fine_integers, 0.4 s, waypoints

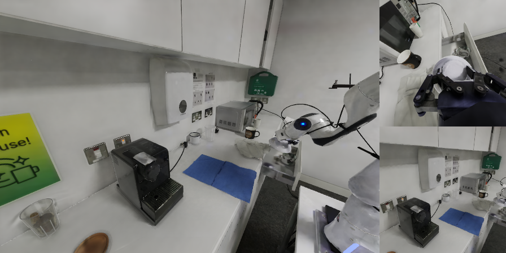R 327 -414 100, 20 -75 -63, -96 -2 -28, 72. Camera 287 705 545, 61 -71 -36, -76 -65 0
32670,-41351,10012,16895,-18938,10710,7199

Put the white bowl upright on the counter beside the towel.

37891,-27730,15454,13822,-22356,15855,3144
